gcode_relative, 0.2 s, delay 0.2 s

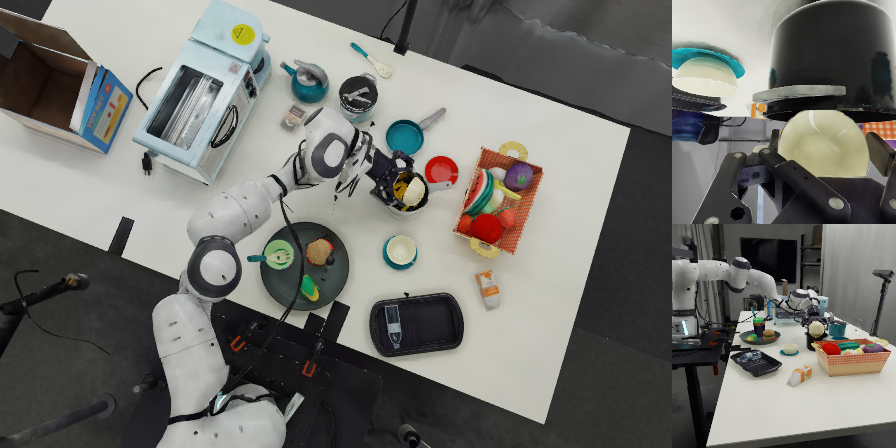R 684 -204 104, -16 -87 -47, 98 -18 0, 82. Camera 315 -120 1395, 16 6 -98, 34 -94 0

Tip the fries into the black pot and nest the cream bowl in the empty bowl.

G91 G1 X-0.3 Y-0.2 Z11.6 A9.7 B-2.0 C-0.1 S42.8
